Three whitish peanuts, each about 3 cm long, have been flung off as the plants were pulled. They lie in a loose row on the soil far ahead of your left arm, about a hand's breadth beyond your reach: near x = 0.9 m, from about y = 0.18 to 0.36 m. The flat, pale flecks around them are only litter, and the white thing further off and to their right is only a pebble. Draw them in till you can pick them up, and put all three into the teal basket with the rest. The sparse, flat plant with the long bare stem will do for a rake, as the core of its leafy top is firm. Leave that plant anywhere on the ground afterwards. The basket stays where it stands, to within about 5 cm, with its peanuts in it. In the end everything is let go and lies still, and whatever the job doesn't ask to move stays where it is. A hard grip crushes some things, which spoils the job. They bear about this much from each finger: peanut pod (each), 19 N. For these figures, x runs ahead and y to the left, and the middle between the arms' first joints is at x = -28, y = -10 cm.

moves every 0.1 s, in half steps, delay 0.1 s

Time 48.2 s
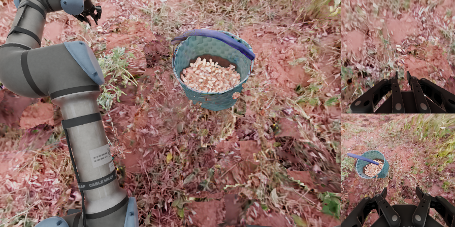C561 R592586319502586551600501494088 L392667470494596527598500520030

L501516513
L500512507
L498510503
L499508502
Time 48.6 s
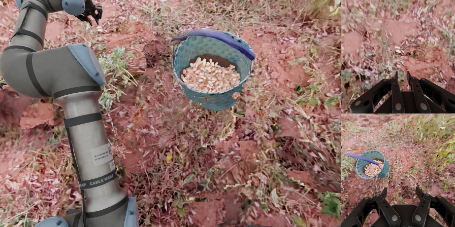C561 R592586319502586551600501494088 L392668472495596527598500519030

L497506500
L498504499
hold
hold
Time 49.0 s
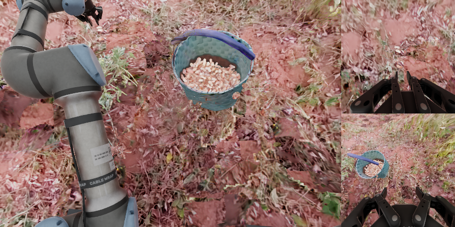C561 R592586319502586551600501494088 L392669472496596527598499518030

hold
hold
hold
hold
